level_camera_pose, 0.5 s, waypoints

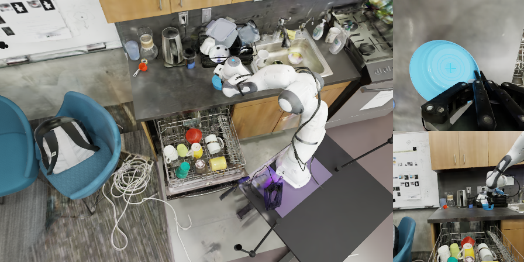R 175 1365 1015, -6 97 22, 22 23 -95, 3. Camera 1436, 0 89 45, 100 0 0
R544841504494597522522523405003

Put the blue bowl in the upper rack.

R532838456495598521522522405000
